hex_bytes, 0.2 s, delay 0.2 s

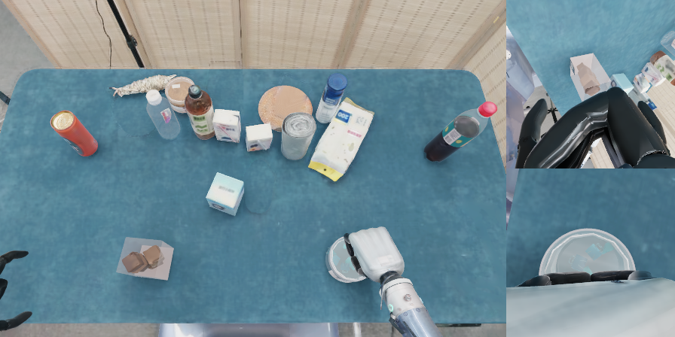R 222 782 91, -30 95 -8, -24 0 97, 0, tips -7 102 99, -23 110 133, -27 79 86, -39 82 70, -56 79 65. L -416 640 24, 55 76 35, -1 -41 91, 99, tips 14 73 134, 26 161 137, 30 80 88, 41 83 68, 58 79 64. Camera 846, 0 93 36, 100 0 0

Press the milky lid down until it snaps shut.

7EF7F482C800800800FFF800800800800800800800800800800800800800800800800800800800800800008800800800800800800800800800800800800800800800
